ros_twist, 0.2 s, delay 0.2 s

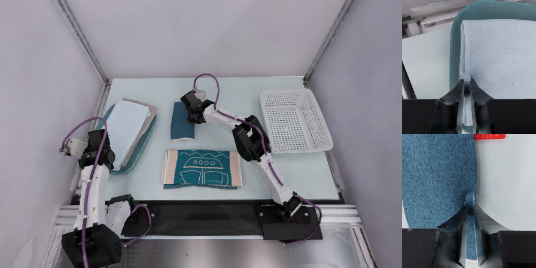R 461 60 25, 60 11 -79, -3 -99 -16, 9. L 184 428 135, 30 65 -70, 95 -27 16, 9. Camera -172 10 943, 51 1 -86, 0 -100 -2

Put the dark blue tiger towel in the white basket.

right_twist: {linear: {x: -0.037, y: -0.115, z: 0.361}, angular: {x: 0.16, y: -0.22, z: 0.02}}
right_gripper: {position: 0.000}
left_twist: {linear: {x: 0.070, y: -0.028, z: 0.262}, angular: {x: -0.15, y: -0.40, z: -0.10}}
left_gripper: {position: 0.000}
